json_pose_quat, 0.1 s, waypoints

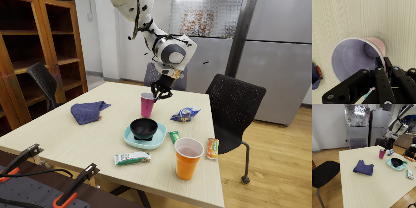R 711 -110 107, 2 43 -90, 0 -90 -43, 9. Camera 1 -341 440, 86 27 -43, 32 -95 4
{"arm": {"position": [0.711, -0.110, 0.107], "rotation": [0.223, -0.975, 0.004, -0.008], "gripper": 0.009}}

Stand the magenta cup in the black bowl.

{"arm": {"position": [0.703, -0.098, 0.126], "rotation": [0.213, -0.977, -0.006, 0.001]}}
